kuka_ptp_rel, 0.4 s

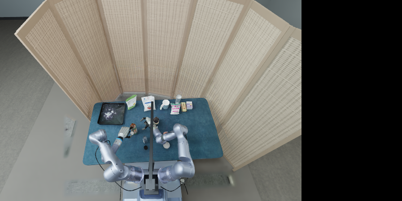R joints 85 -90 12 -95 -6 62 5, 436 83 162, -17 89 -42, 98 19 0, 78, tips -25 82 122, -44 150 131, -35 75 73, -49 70 65, -64 71 56. L joints -63 -76 35 -121 55 104 2, 340 167 192, 6 -65 -76, 92 -26 29, 28, tips 8 96 113, 31 125 142, 37 66 97, 46 70 74, 63 69 66. Camera -108 -5 1397, 56 0 -83, -1 -100 -1

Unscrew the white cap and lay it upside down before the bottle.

R: PTP_REL {A1 -0.26, A2 -0.67, A3 -0.19, A4 0.54, A5 -0.50, A6 0.08, A7 0.17}
R: GRIP(85.1)
L: PTP_REL {A1 -3.46, A2 -0.29, A3 5.97, A4 6.81, A5 4.96, A6 -2.54, A7 5.48}
L: GRIP(0.0)
